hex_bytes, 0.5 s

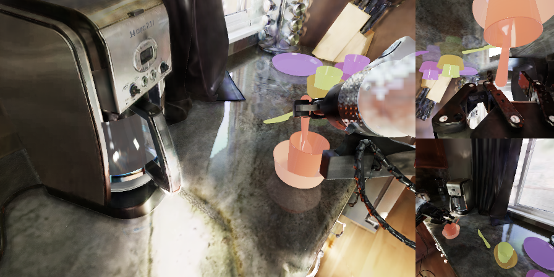R 209 280 462, -4 57 82, -100 0 -6, 45. Camera 424, 1 60 80, 100 -1 0

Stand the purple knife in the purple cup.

7F38057FE8008008007D1
